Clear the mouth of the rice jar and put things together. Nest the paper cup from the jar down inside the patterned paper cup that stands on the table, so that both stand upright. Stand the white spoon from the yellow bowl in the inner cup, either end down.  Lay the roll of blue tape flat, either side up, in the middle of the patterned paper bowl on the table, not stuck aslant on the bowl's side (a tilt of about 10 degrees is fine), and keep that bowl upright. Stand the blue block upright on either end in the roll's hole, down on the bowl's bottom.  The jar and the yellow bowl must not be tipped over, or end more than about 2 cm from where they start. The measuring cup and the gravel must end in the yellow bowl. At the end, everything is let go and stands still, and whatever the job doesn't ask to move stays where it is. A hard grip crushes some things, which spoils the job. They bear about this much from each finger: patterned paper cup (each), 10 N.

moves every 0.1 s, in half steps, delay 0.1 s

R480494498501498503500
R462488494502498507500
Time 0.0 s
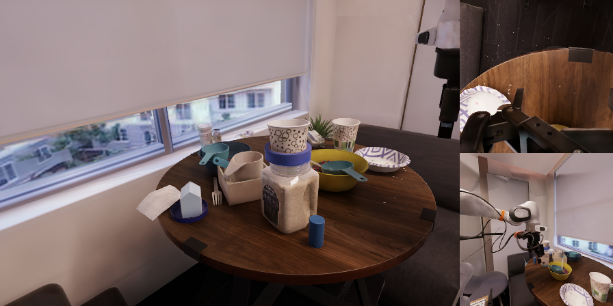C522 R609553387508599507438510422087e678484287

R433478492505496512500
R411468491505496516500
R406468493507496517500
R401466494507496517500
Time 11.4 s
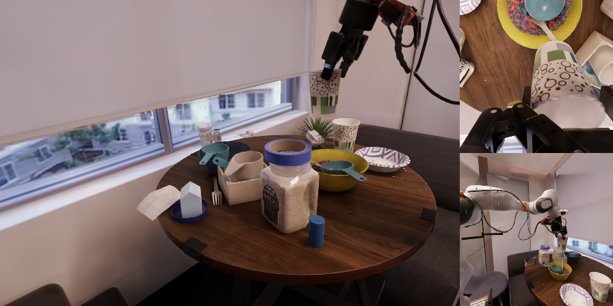C522 R561526424474594521426494433073e653483317

R543512564512516502500
R552516573513518500500
R540510559513516500500
R541510561513516500500
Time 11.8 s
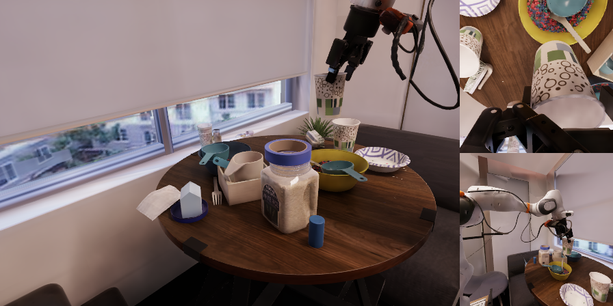C522 R568530433475594524421495438073e652483319

R543512564512518502500
R550514573512520502500
R541508557510516501500
R542508559511518499500
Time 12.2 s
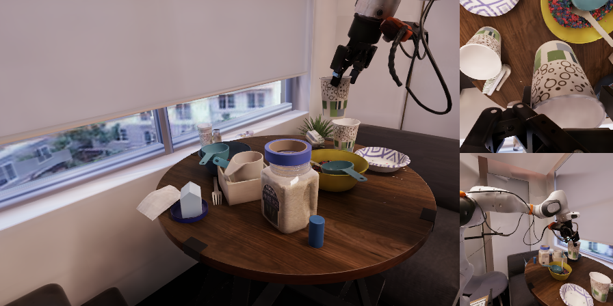C522 R575533441477594527418496443073e652484321

R543508564513518500500
R550508575513520500500
R539502563512516502500
R540502565512518502500
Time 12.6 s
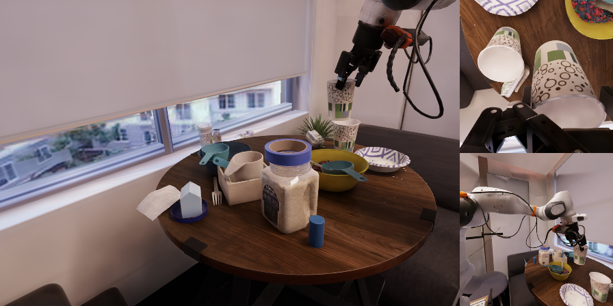C522 R582537449480594529414497449073e651484324

R538500566513518500500
R538498566513518500500
R534496563513516500500
R522490551510514501500
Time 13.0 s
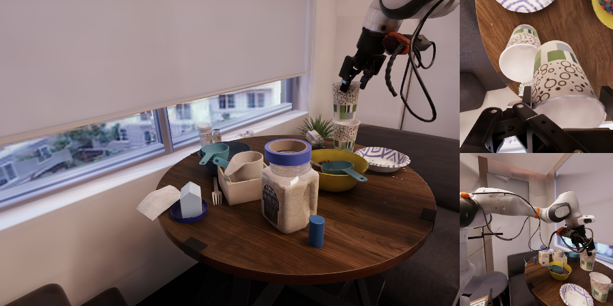C522 R588540456482593531411498454073e651485327

R518488543510512501500
R515486540510512501500
R513484538510512501500
R512484535510512501500
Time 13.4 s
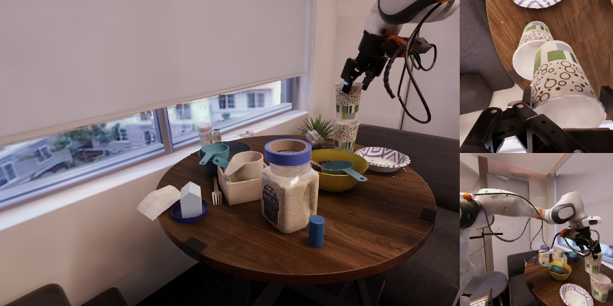C522 R592542461484593532410499457073e650486329

R510484535510510501500
R509484532510510501500
R509484532510510501500
R509484532510510501500
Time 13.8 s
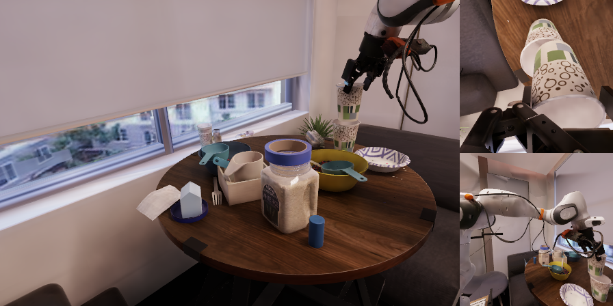C522 R594543464484593533409499459073e650487331

R506484527510508501500
R503482524510508501500
R500480519510506501500
R499478516510506501500
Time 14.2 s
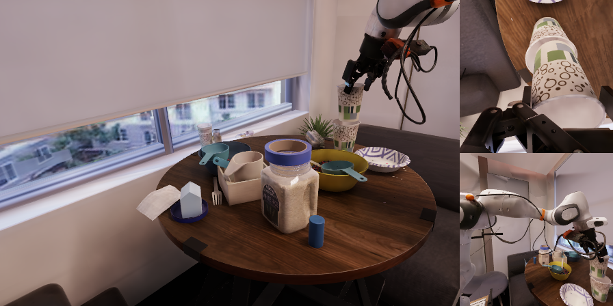C522 R595543465485593533408499460073e649487332

R499478516510506501500
R499478516510506501500
R498482512508506501500
R498488506506504500500
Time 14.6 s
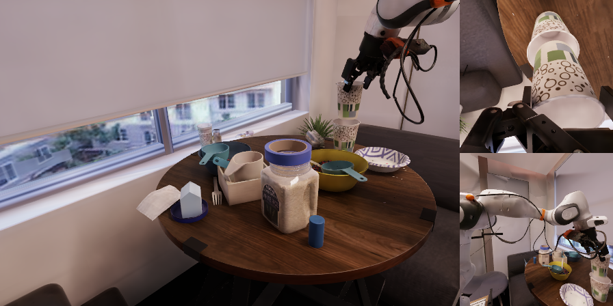C522 R595542467485592536408500461073e649487332

R498494499
R497498495
R498500493
R500500494
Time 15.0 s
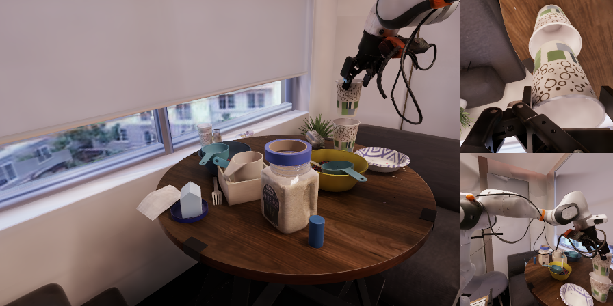C522 R595541468486591538407501463073e649487332

R502502494
R502502494
R502502494
R502502494
R502500494
R502500494
R501500496
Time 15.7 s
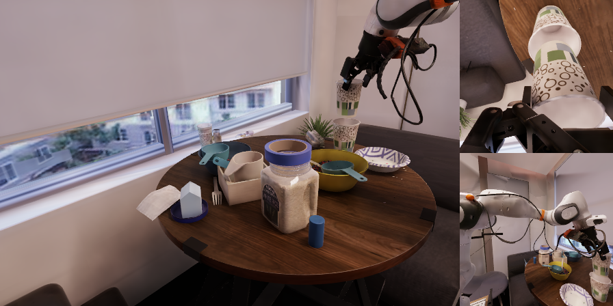C522 R595541468486591538407501463073e649487332

hold
hold
hold
hold
